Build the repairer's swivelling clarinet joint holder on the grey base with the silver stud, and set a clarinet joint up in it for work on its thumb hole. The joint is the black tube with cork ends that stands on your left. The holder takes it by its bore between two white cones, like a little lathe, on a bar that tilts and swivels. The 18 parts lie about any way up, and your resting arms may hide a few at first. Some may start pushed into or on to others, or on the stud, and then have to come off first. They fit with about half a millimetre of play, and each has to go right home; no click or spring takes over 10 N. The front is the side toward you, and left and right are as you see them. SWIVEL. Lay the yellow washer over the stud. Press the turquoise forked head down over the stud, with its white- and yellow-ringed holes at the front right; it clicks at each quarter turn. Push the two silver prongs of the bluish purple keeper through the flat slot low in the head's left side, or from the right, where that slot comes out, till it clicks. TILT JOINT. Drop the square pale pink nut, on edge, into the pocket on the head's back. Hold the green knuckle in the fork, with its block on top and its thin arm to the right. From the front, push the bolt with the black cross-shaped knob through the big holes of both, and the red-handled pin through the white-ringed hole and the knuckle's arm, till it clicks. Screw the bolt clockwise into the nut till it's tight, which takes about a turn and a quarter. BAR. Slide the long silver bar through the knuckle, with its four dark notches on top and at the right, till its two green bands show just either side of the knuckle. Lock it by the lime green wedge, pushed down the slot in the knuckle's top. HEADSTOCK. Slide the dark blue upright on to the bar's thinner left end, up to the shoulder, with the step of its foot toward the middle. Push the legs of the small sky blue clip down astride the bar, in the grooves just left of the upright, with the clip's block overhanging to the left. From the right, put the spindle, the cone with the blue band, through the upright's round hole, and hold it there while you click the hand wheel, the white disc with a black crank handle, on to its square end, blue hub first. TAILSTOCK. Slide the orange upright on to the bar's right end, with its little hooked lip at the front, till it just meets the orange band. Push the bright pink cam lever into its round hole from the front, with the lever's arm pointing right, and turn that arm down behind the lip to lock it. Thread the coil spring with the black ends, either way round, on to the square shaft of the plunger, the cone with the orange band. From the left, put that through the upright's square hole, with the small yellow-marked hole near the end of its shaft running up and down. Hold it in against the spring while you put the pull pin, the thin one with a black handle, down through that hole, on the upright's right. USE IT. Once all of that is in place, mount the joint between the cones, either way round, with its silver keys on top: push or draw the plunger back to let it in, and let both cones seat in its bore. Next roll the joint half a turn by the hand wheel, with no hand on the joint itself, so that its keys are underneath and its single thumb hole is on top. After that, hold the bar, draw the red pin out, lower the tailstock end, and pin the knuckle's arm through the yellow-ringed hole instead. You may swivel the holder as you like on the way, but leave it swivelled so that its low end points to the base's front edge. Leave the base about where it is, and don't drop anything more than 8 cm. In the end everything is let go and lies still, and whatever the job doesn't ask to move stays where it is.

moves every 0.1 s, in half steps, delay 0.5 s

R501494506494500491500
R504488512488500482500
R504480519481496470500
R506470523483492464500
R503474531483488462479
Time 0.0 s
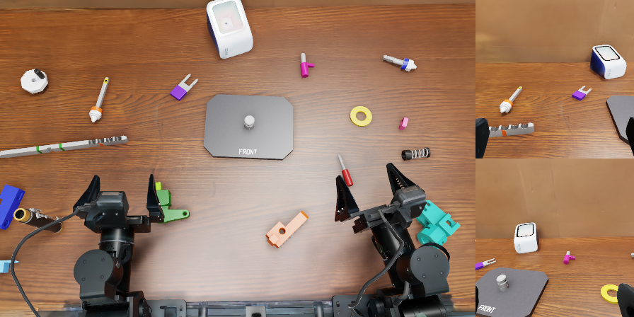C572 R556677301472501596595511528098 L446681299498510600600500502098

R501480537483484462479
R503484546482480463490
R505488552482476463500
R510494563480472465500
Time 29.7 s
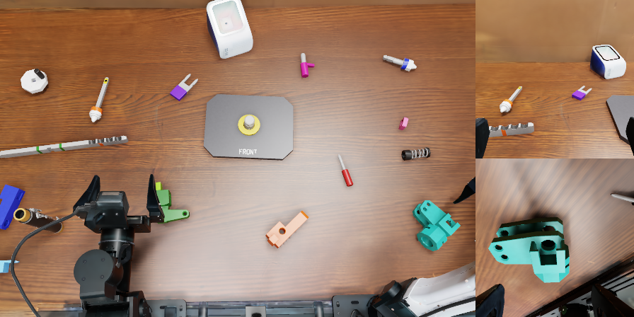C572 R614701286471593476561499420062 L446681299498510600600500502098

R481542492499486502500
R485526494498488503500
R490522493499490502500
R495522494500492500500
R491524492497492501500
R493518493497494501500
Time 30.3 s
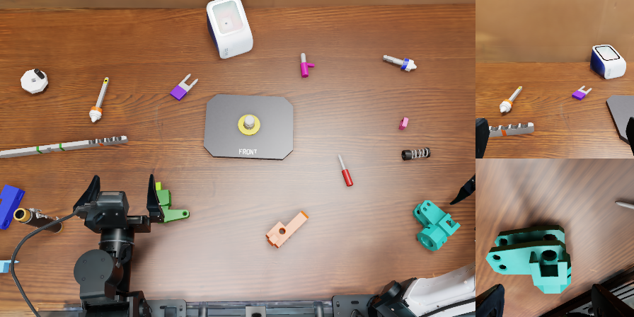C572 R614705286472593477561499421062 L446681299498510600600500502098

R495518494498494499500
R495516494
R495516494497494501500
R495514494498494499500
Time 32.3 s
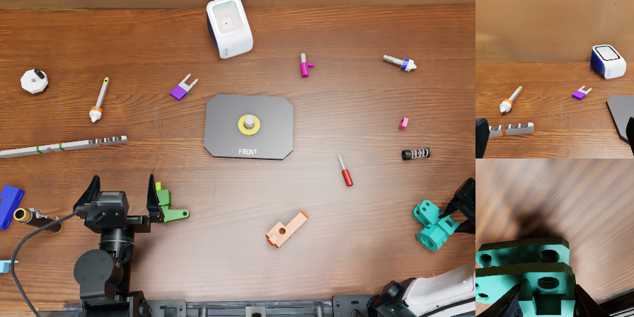C572 R610714284473593476565499424034 L446681299498510600600500502098

R503462507503500499490
R507450515507500497490
R510448546521496495490
R509452569531492497490
R502460589540488498490
R495464599545486502490
R492472582539490503490
R490468585541488504490
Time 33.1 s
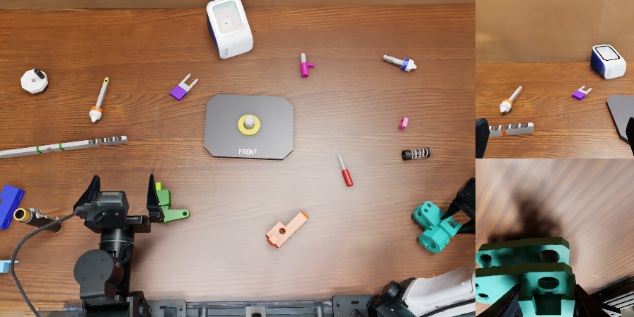C572 R610709284474593475566498425034 L446681299498510600600500502098

R490462593544486503490
R491462584538488504490
R486456585543486505490
R484452591545484504490
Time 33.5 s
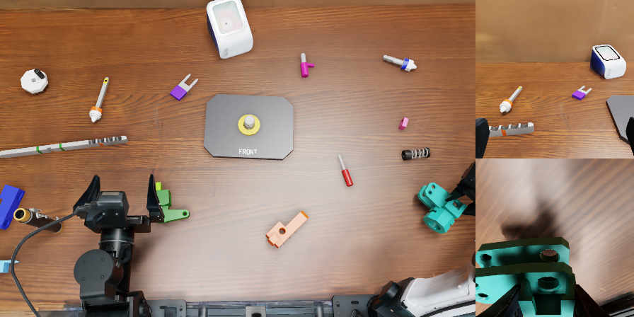C572 R611706293478597486571506430034 L446681299498510600600500502098

R486454580540486505490
R481448584542484507490
R479446590545480504490
R480452579540484505490
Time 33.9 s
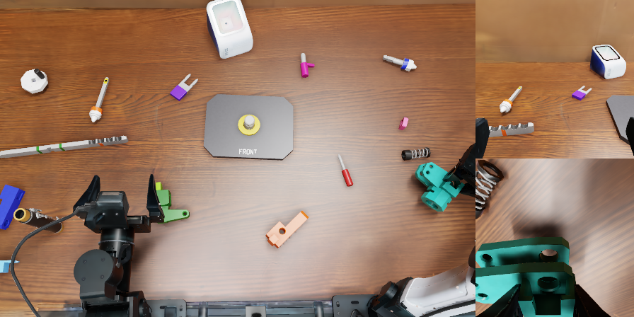C572 R610704303479598499576516438034 L446681299498510600600500502098

R475448580543482505490
R473446588545478504490
R476450573538482504490
R471452575539480507490
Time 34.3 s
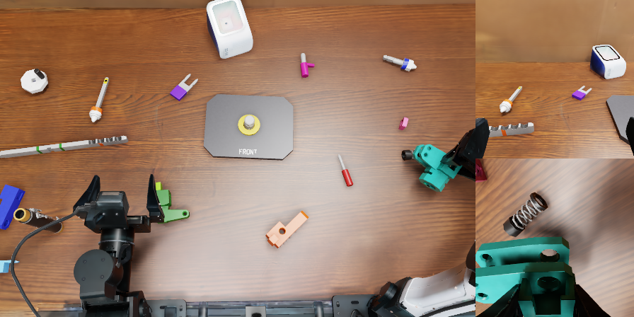C572 R609700313479597513581525447034 L446681299498510600600500502098

R470452583544478506490
R462452595550472505490
R452456591550468508490
R447466585546466510490
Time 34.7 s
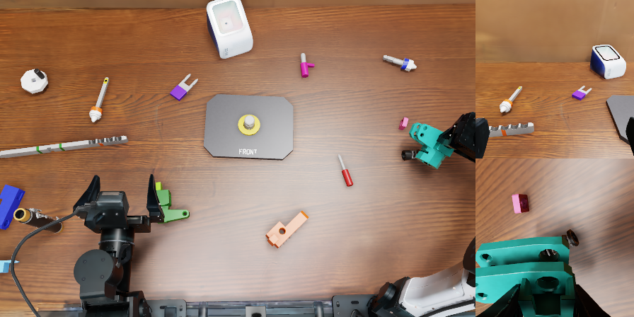C572 R607697324478594527586532460034 L446681299498510600600500502098

R444478578544466511490
R438496569541464511490
R434514561535462512490
R431530552533462513490
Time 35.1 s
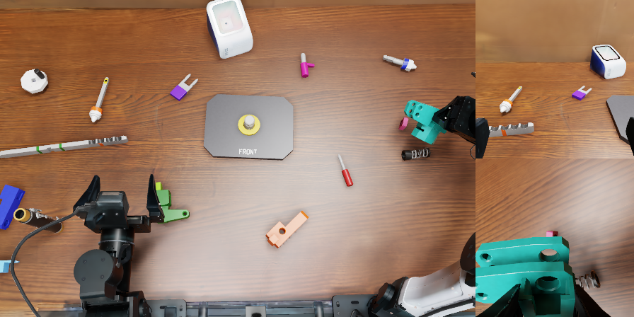C572 R604693336477587544591535477034 L446681299498510600600500502098

R431536547533462513490
R428538538533460513490
R424542530531460511490
R420542521532460510490
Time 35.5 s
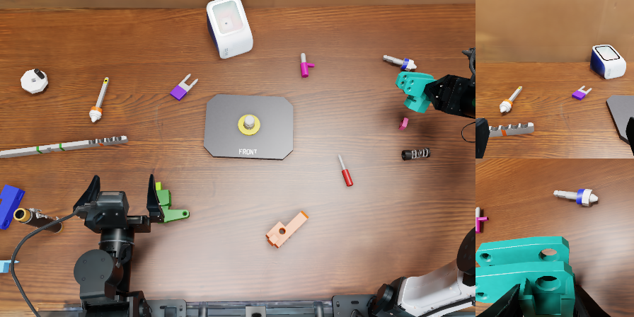C572 R599688350472574561594534501034 L446681299498510600600500502098

R417542511532458510490
R417540501530458509490
R417540494530458509490
R415536483529458508490
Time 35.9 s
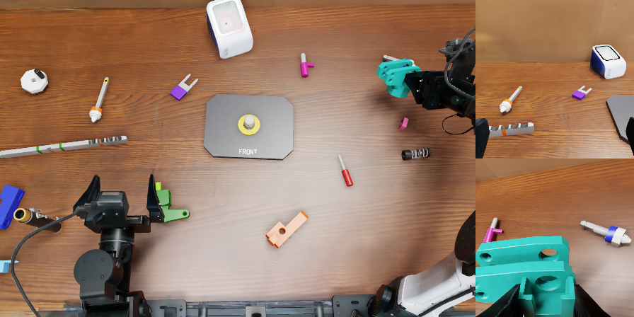C572 R591693359463561570593529524034 L446681299498510600600500502098

R415536476529458508490
R419532466527458506490
R426530464523460506490
R437526464518466505490
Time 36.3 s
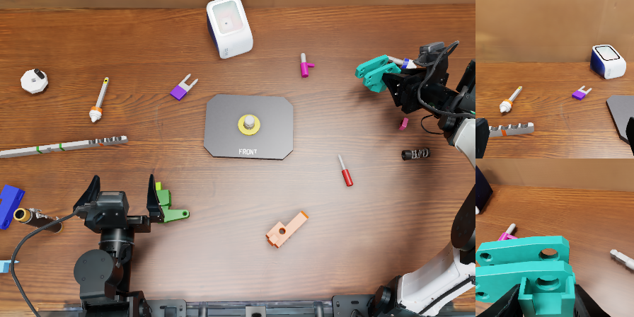C572 R581698363452546574587519545034 L446681299498510600600500502098

R452530472513474506490
R465534476505478506490
R473538479500482507490
R478532483500484507490
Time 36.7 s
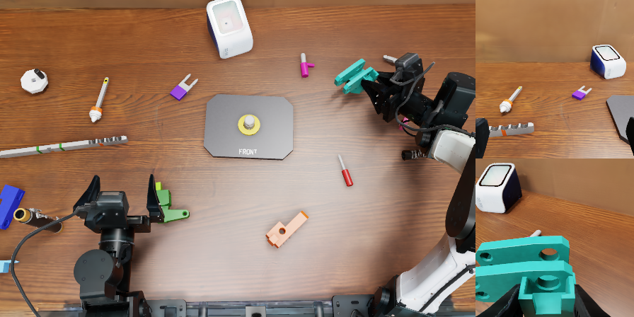C572 R570701361440533573579507562034 L446681299498510600600500502098

R481528485500486507490
R483528486497488508490
R484530484495490507490
R486530485495490507490
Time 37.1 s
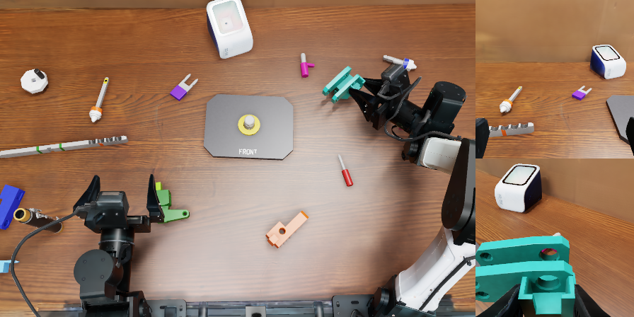C572 R565704359434528570573500569034 L446681299498510600600500502098

R485524487497490508490
R486520488497490508490
R486516488495490507490
R486514488495490507490
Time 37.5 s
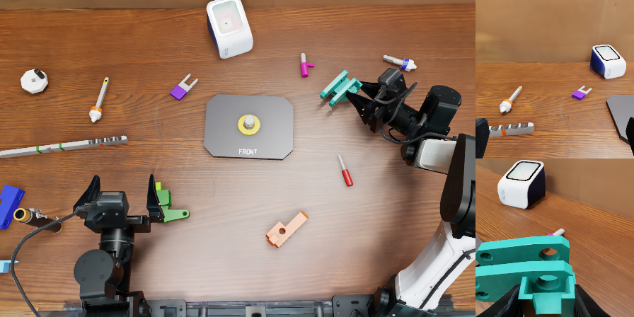C572 R564707358433527569571499570034 L446681299498510600600500502098

R486514488495490507490
R486514488495490507490
R488510489495492507490
R492504494498494506490
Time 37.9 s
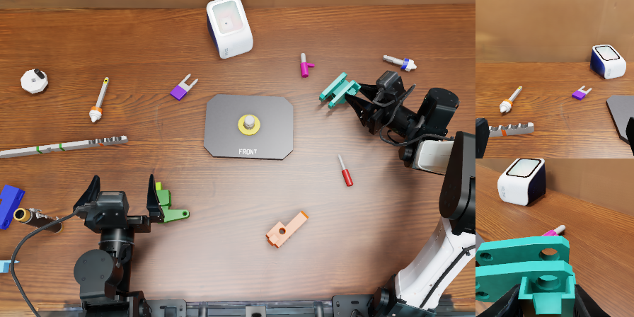C572 R564709358433527569571499570034 L446681299498510600600500502098

R495500497
hold
hold
R503496502
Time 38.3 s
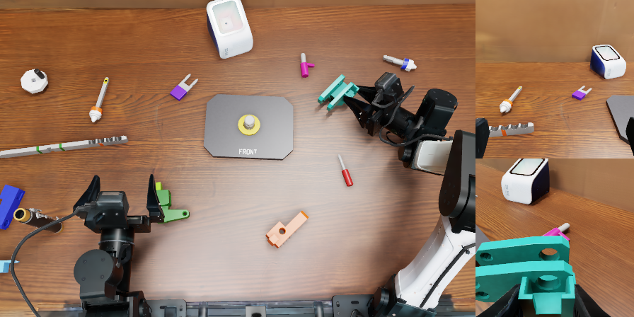C572 R563710357431526567570500572034 L446681299498510600600500502098

R503498502
hold
hold
hold
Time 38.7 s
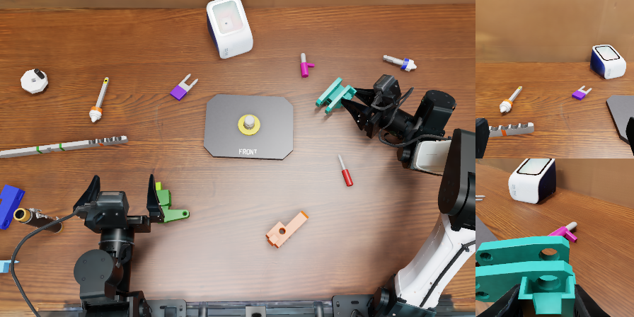C572 R562711356429525565568502574034 L446681299498510600600500502098

hold
R505502503
R508506503
R508508503
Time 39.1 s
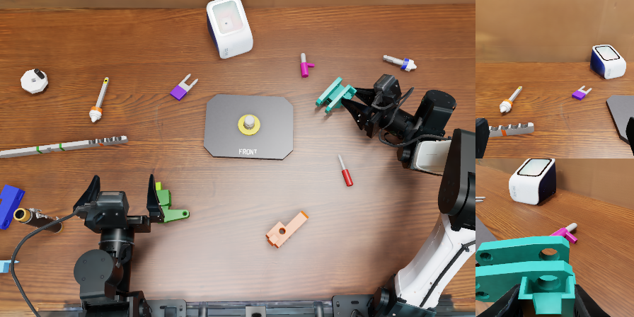C572 R562711356428525565568502574034 L446681299498510600600500502098

R507506505499502497490
R505502503
R505502503
R505502503
R505502503
R505502503
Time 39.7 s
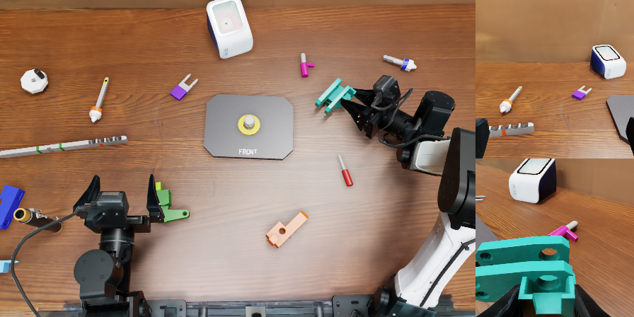C572 R562712356428525565568503574034 L446681299498510600600500502098

R505502503
R505502503
R505502503
R503502502
R500500500500500500490
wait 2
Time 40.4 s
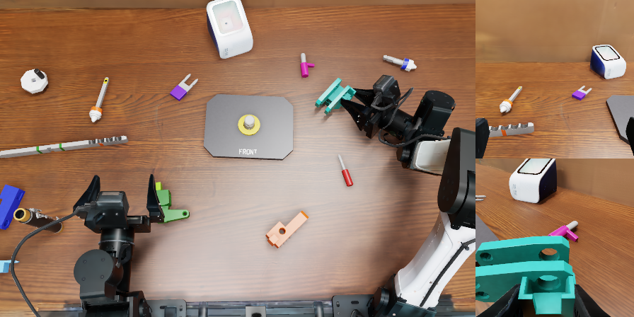C572 R562712356428525565567503574034 L446681299498510600600500502098

hold
R500500500500500500516
R500500500500500500516
R500500500500500500514
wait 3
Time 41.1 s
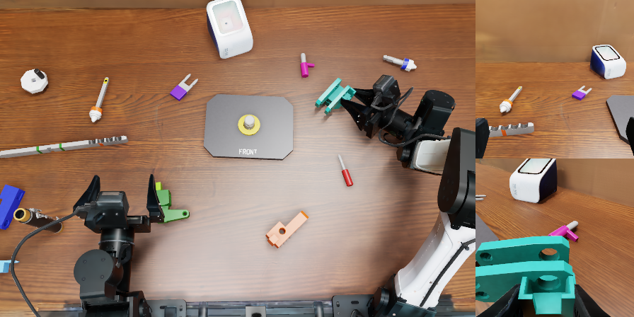C572 R562712356428525565567503574034 L446681299498510600600500502098

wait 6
R509496494
R517496485
R527486478498500499500
R532478471
R519442486497500501514
R502412504497502501514
R489380519492506502507
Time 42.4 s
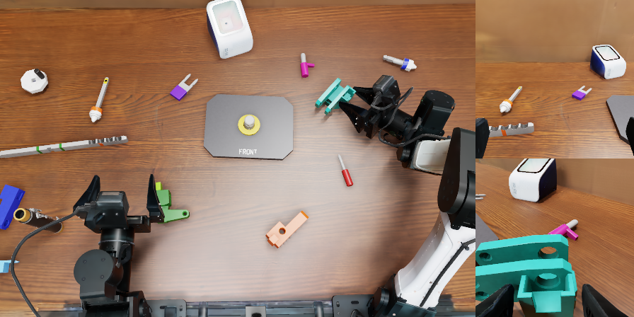C572 R562712356428526565568503574048 L446681299498510600600500502098

R489358534488512499500
R482362534482518498500
R477380530478524497500
R476420525471530497500
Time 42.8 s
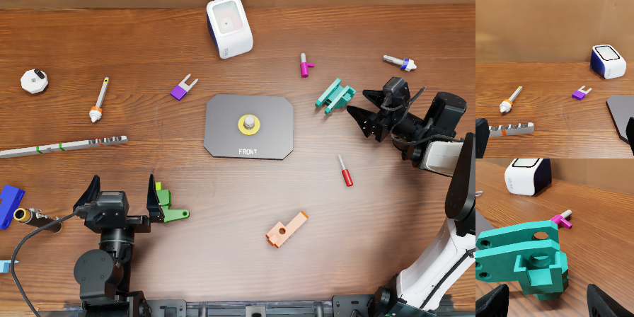C572 R567711354430530564569509572059 L446681299498510600600500502098

R478448521467536499500
R482470519465540498500
R484478516465542495500
R488480514468544493500
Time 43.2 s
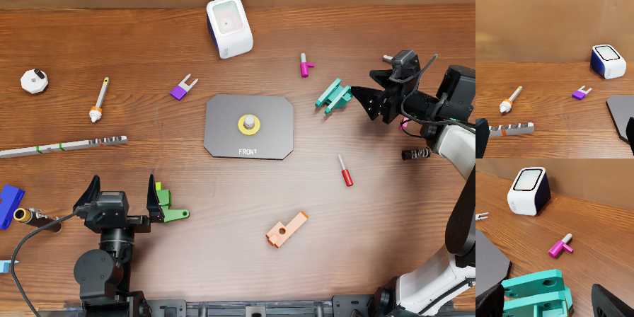C572 R565692357432537564572517567062 L446681299498510600600500502098

R488480514471546492500
R492484512472548491500
R494488508474550489500
R497488505477552487500
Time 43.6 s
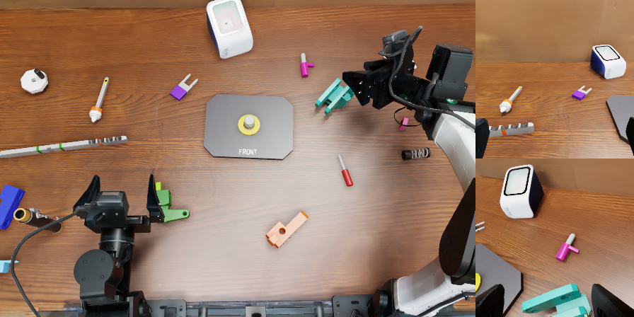C572 R559687359442552563581529552062 L446681299498510600600500502098

R499490504480552486500
R502490501484554484500
R504490501486556481500
R505490496487558479500
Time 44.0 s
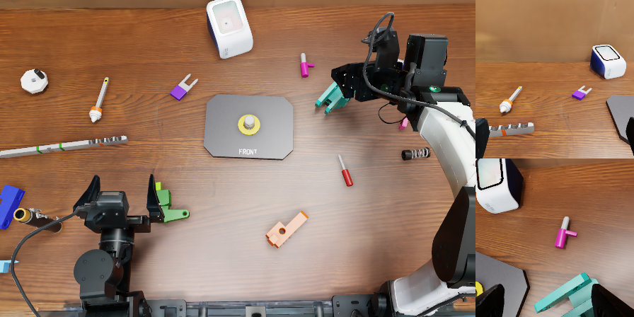C572 R555689359456567560590533529062 L446681299498510600600500502098

R508488496491560477500
R510486492497560476500
R514486490499560473500
R513480487505560472500
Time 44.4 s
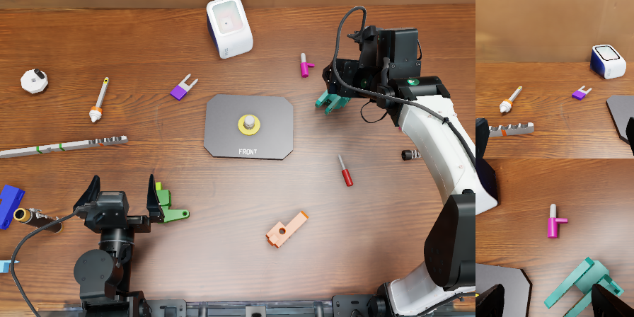C572 R551690358474578558596528506062 L446681299498510600600500502098

R514470490511558469500
R513462487519556469500
R513460487524556468500
R508466488531552468500
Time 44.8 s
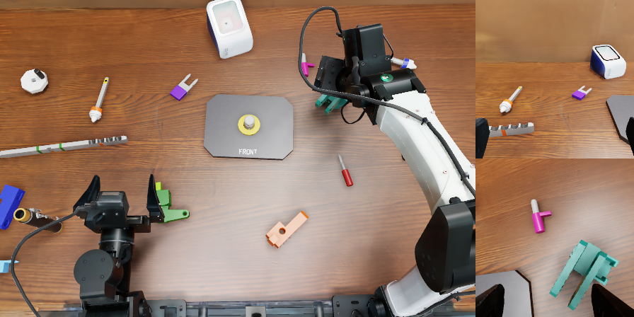C572 R548688355497583555597516481062 L446681299498510600600500502098

R504474491536550469500
R503510495535542470500
R504540498534538472500
R509550497527530478500
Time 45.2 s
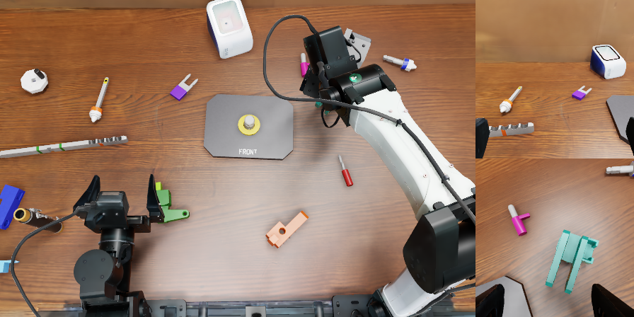C572 R547685351521581555592503460062 L446681299498510600600500502098

R515568486519524479500
R516564484517518482500
R515560481514514483500
R514556480510512485500
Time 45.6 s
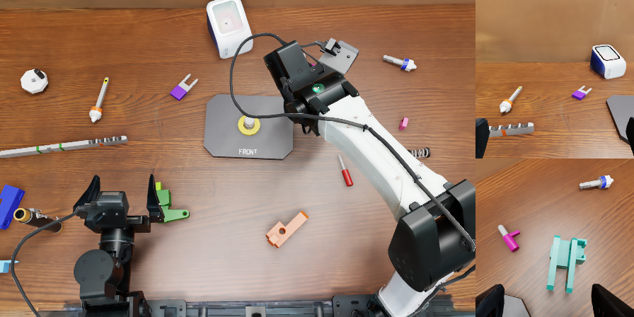C572 R543684350541569560583499444062 L446681299498510600600500502098

R514546483507510486500
R513536485507508486500
R513530485506506487500
R511528483506506487500
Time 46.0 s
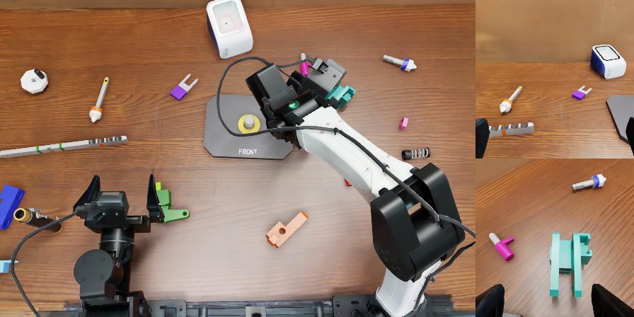C572 R542694350551560562577501436062 L446681299498510600600500502098

R511526483505506489500
R511526483505506489500
R513524485503506488500
R513524485503504488500
